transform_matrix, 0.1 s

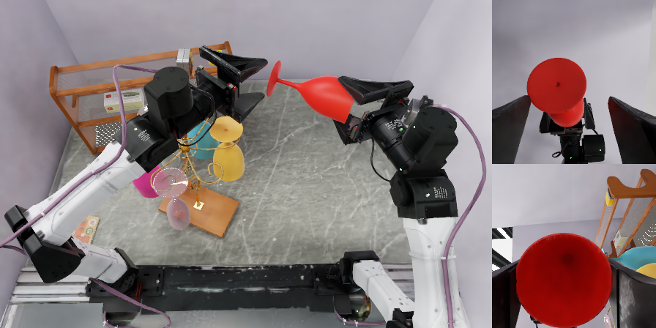R 261 -207 457, 94 34 -5, -5 -1 -100, 82. L 292 -38 472, 73 -68 0, 0 -1 100, 89. Camera -189 -3 949, 51 -2 -86, -1 -100 2
right matrix: 0.344 -0.047 0.938 0.261 -0.939 -0.006 0.345 -0.207 -0.011 -0.999 -0.046 0.457; gripper: 0.082
left matrix: 0.681 -0.004 0.732 0.292 0.732 -0.012 -0.681 -0.038 0.012 1.000 -0.005 0.472; gripper: 0.089

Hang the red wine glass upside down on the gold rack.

right matrix: 0.345 -0.005 0.939 0.258 -0.939 0.001 0.345 -0.207 -0.003 -1.000 -0.005 0.468; gripper: 0.068
left matrix: 0.681 0.001 0.733 0.292 0.733 0.001 -0.681 -0.040 -0.001 1.000 -0.001 0.474; gripper: 0.090
